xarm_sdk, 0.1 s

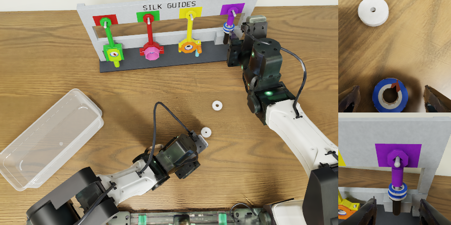R 487 -165 243, 94 10 -32, 10 -100 -1, 40. L 203 -28 18, 33 -46 -82, -81 -59 1, 57. Camera 43 39 904, 32 -1 -95, -2 -100 0
right.set_servo_cartesian([487.4, -164.8, 242.6, -179.0, -71.5, 4.7])
right.set_gripper_position(357)
left.set_servo_cartesian([203.0, -27.6, 17.9, 179.6, -34.7, -53.5])
left.set_gripper_position(509)

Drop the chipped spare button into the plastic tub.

right.set_servo_cartesian([487.4, -164.8, 242.7, -179.2, -71.5, 4.9])
right.set_gripper_position(361)
left.set_servo_cartesian([204.8, -24.2, 15.9, 179.5, -34.5, -53.5])
left.set_gripper_position(517)
